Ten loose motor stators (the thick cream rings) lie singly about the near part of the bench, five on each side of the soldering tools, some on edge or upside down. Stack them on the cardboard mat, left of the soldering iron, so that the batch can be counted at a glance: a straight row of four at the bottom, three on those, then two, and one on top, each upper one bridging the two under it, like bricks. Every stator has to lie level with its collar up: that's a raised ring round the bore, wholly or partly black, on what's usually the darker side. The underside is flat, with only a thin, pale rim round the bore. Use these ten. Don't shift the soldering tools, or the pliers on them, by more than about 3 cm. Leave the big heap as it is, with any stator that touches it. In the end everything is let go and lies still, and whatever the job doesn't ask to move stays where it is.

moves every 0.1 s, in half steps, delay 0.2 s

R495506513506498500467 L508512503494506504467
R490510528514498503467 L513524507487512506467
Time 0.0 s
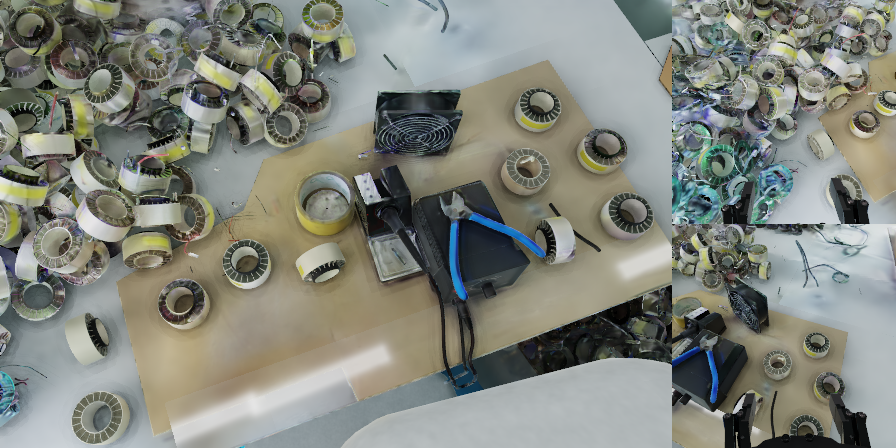C568 R601645327446558561574499567070e627639214 L393648257505558581600498495071e444630147

R477524558526496503477 L533554516469528514477
R466534583537494503494e490530522 L546580521458540523494
R452548599540492502500e497532539 L563598527448550526500
R449558607539492497500 L567606526444552527500
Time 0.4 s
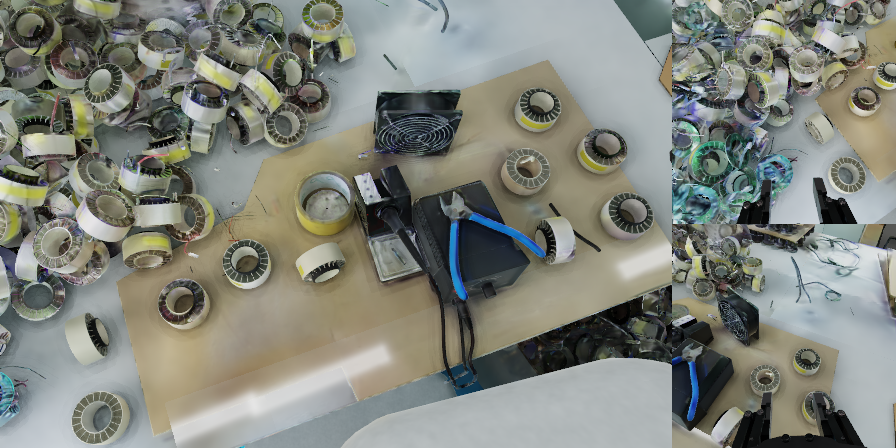C568 R599648336444548568573488568038e625643216 L396656259509570571598505483038e437625148

R448560604529492491500 L569608527441554528500
R452560598519494488500 L567608526441556528500
R456556586509496482500 L563600525444552525500e374456661
R460558577498498476500 L556594520449548524500e398462682
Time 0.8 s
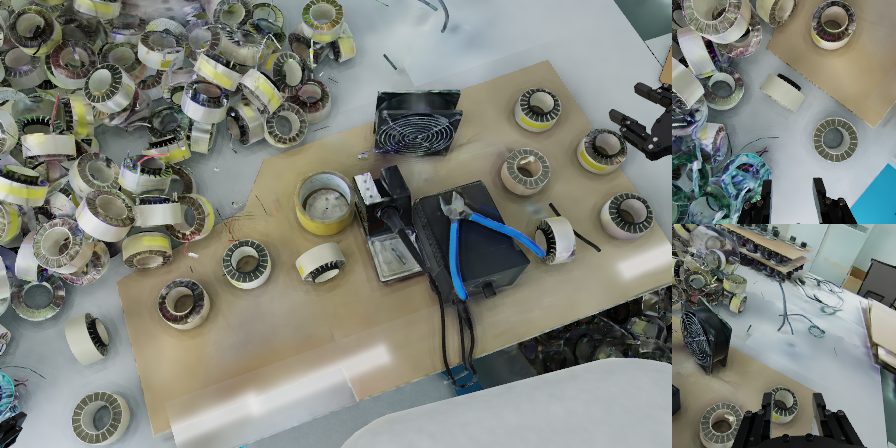C568 R590659357443533575569468565038e625649227 L407676264510593534584510447038e413611162

R464556566486498469500 L539564516466534518500
R469558557475498463500 L528544510477522511500
R476554544464496457500 L509520503490508505500
R478552537453496453500 L504508499e494486521
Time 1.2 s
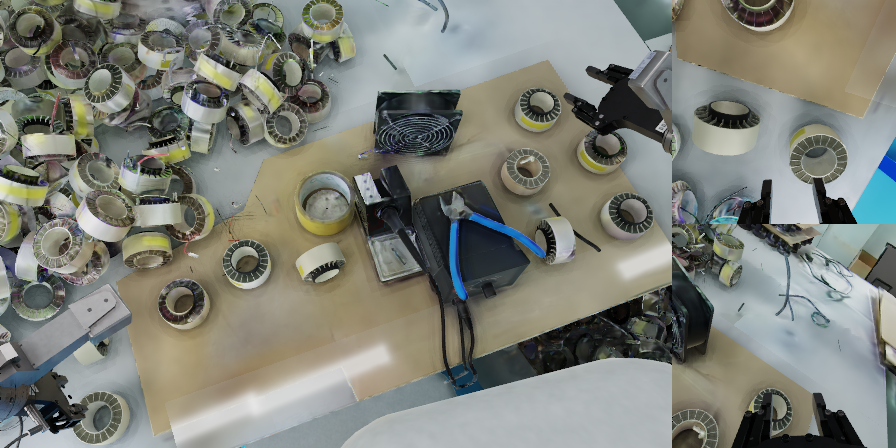C568 R583673371450548572561460568038e630647245 L416691268501600503564502424038e395603190

R476542525450492455500 Le499486508
R494518517465494468500 L496496505
R502520518455496460500 L496496505
R501532509438494452500
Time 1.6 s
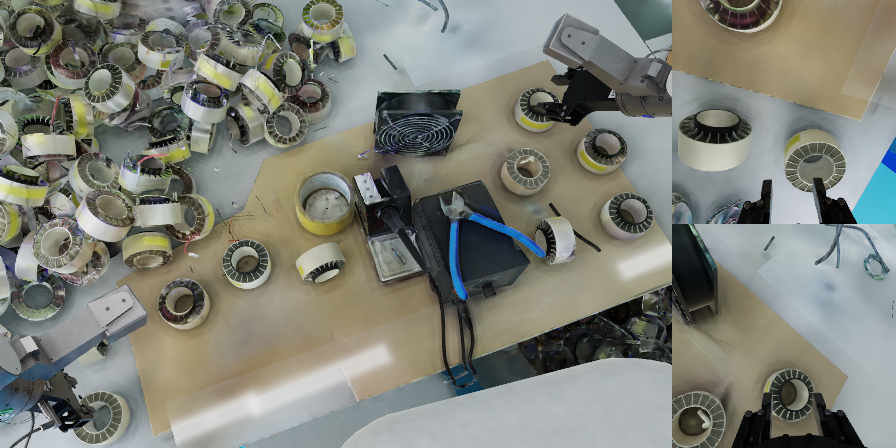C568 R579685376467581549548469582038e634634271 L417694268500600500563500422038e394601195

R491530507427492448500e390446675
R492514510437494456500e400414660
R502498513448494460500e408390637
R514482520470498470500e437408592
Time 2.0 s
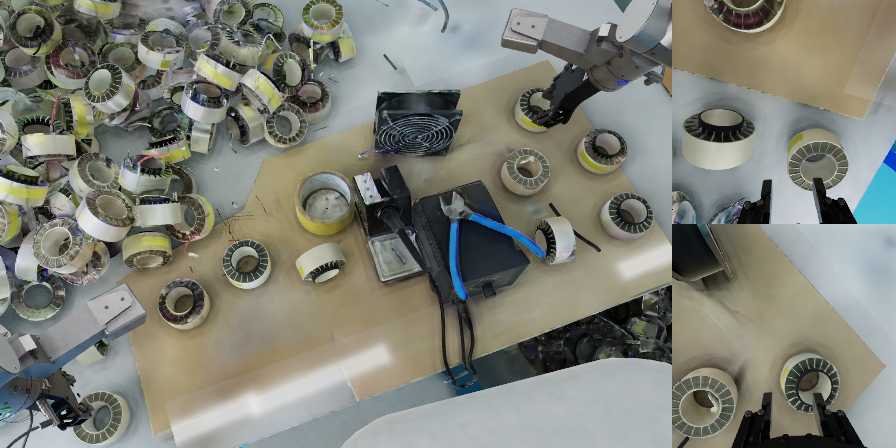C568 R578694374485597518539489592038e626629290 L417693269500600500563500422038e394601196

R524474523487500478500e465436551
R516476521499502491500
R501494504
hold
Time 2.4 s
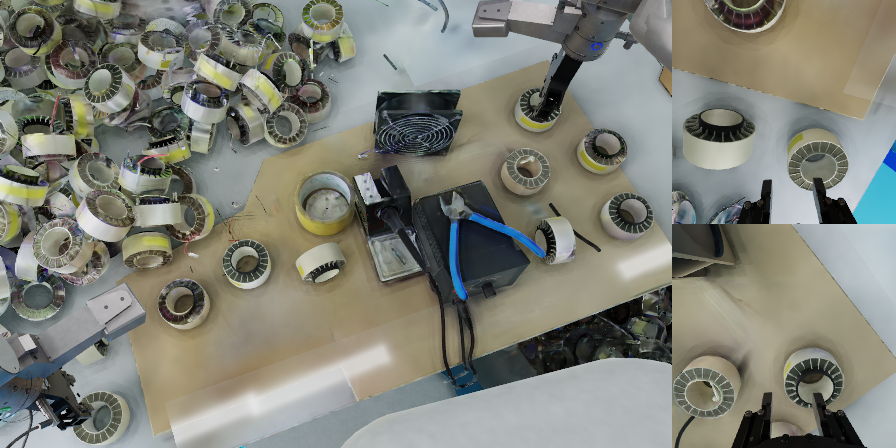C568 R579693376500600500536500593038e616617305 L417693269500600500563500422038e394601195

hold
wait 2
R501512498 L501512498
R501524498502498501500 L502524494
R503536497 L503536491
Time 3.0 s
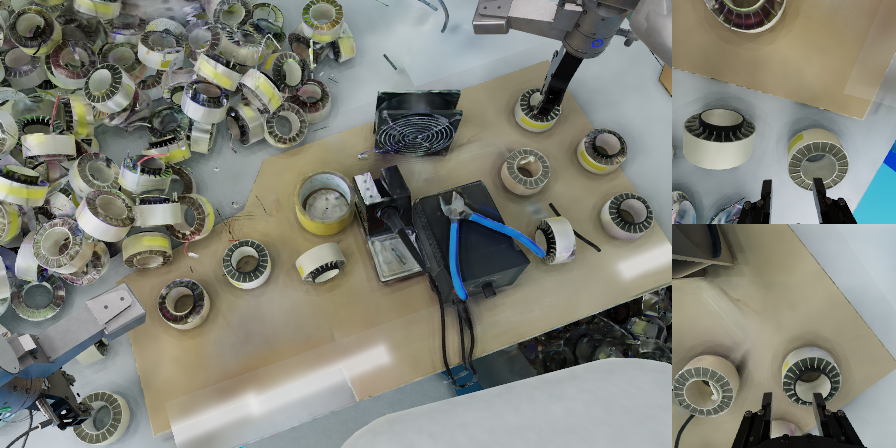C568 R579693376500600500537500593038e616617305 L417693269500600501563501422038e393601196

R501540496e497500501 L503540491496502501500
R503536497e496494505 L503536492
R506526500 L502530494
R503516503 L502522494
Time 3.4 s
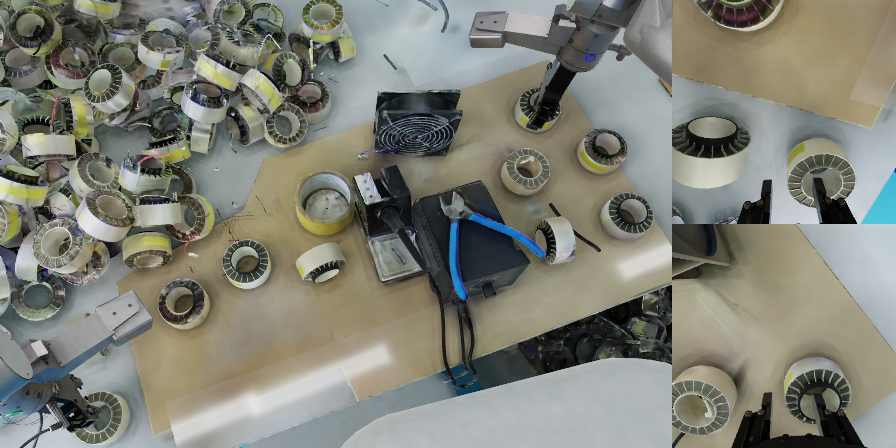C568 R579700375499600500536500593038e616618305 L417700268500600500562500422038e393601198

R500514500 L502516494
R501510498 L501508496e499488510
R500504500 L501504498e499488508
L497498503
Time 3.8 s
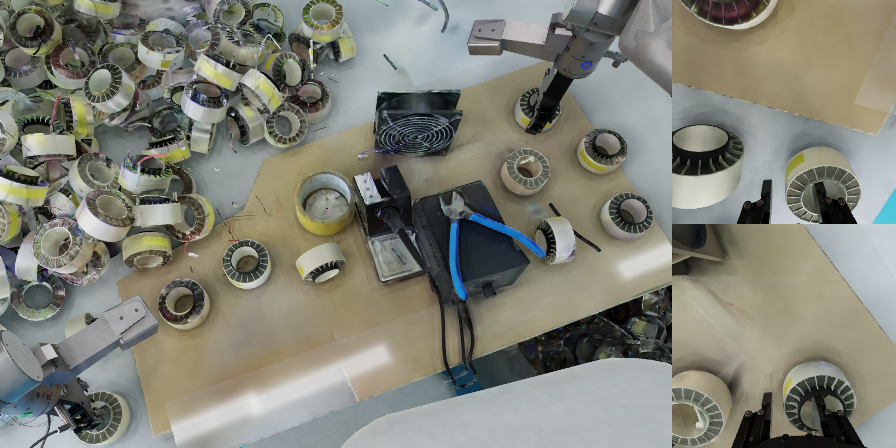C568 R580703375499600500536500593038e615618305 L418704267500600499562500422038e393601200

hold
hold
hold
R500500500500500500463
R500500500500500500463
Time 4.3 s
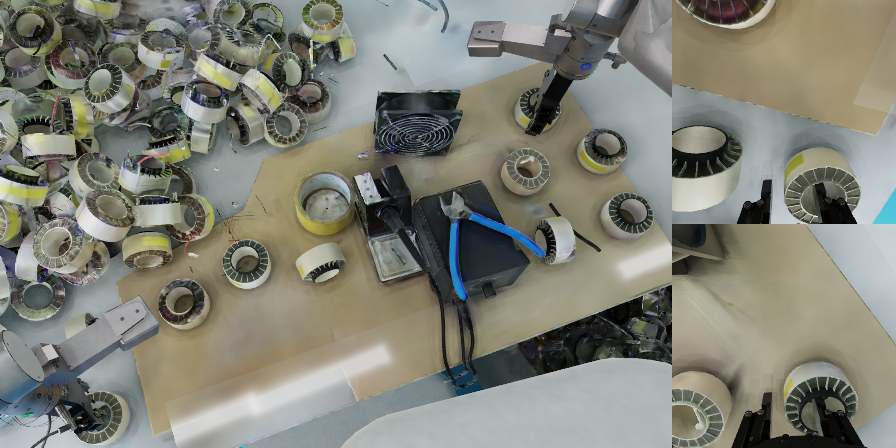C568 R580703375499600500536500593038e615619305 L417704268500600499562500422038e393599201

R500500500500500500475
R500500500500500500484
R500500500500500500484
R500500500500500500484
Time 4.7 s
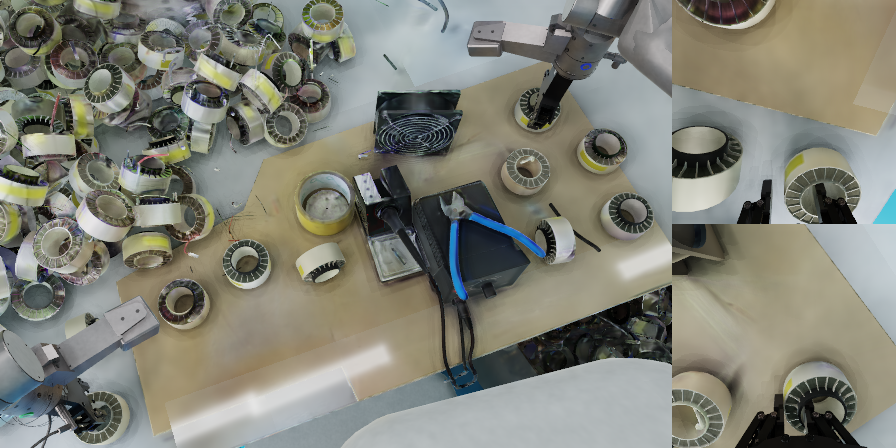C568 R580703375499600500536500593017e615618305 L417704268500600499562500422038e393599201

R500488500
R500474500
R487440495508494503490
R476412489513490507490
R444392472525476513490
R424384458534466517490e566460445
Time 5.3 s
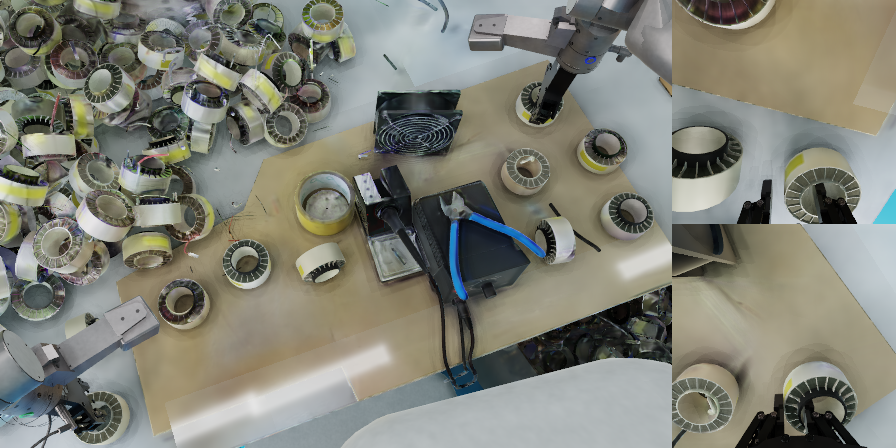C568 R578696374498600503533498594017e618616303 L417704268500600499562500422038e393599201

R406404436537460515490e558470446
R404424431536458511490
R399458419532456505490
R401482416530456500490
